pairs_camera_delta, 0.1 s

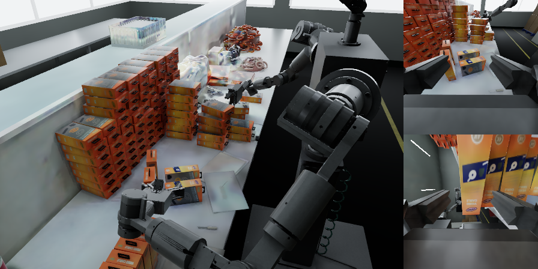R 142 -170 1693, -46 51 -72, 3 82 57, 74. L -122 178 1050, 15 -15 98, 99 9 -14, 72. Camera 942, 0 -86 -51

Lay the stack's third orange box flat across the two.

R: position x=-12 y=+10 z=-15 rotation rx=-1.2 ry=+0.6 rz=+0.8 grip=+1 | L: position x=+0 y=+0 z=+0 rotation rx=+0.0 ry=-0.1 rz=+0.0 grip=+2
